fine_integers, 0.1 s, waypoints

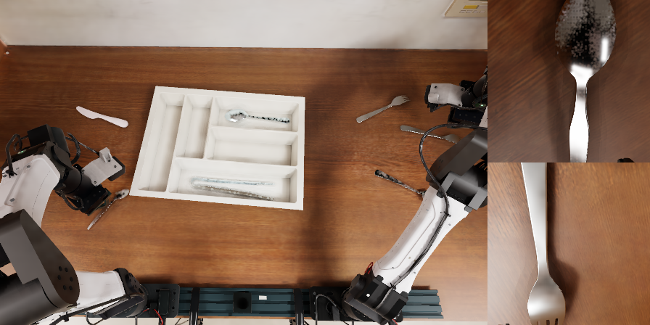R 451 -541 99, 14 -14 -98, 94 -30 18, 54. L 229 363 65, 4 2 -100, -63 -77 -4, 50. Camera 15 2 801, 39 1 -92, 1 -100 0
45142,-54070,9877,23811,17254,456,5352,22879,36336,6494,-29260,10451,-544,4989

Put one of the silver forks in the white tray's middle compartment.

44280,-55094,5007,24120,17906,-198,5458,21411,35765,4494,-29597,10398,-48,5058
